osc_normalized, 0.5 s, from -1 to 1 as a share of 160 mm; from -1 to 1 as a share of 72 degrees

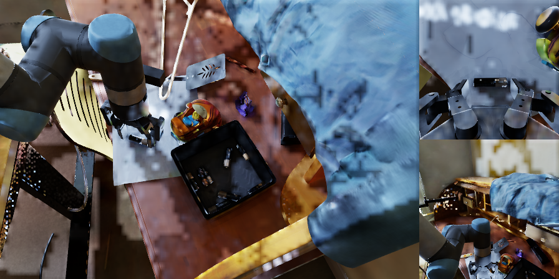R 439 -42 24, -6 -12 -99, 92 -40 -1, 60. Camera 574 -409 704, 4 46 -89, 100 -8 0

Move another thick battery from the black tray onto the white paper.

[0.165, -0.172, 0.351, 0.027, -0.010, 0.250, -0.72]
